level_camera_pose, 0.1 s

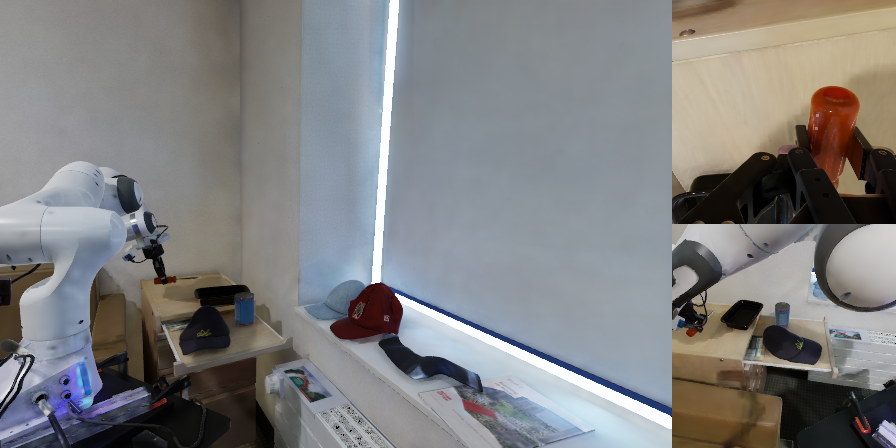R -711 456 1516, 22 96 19, -42 -9 90, 29. Camera 546, 0 13 99, 100 -3 0
R322614629522596519458491590029

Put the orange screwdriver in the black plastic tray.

R335613626526595517449499586000
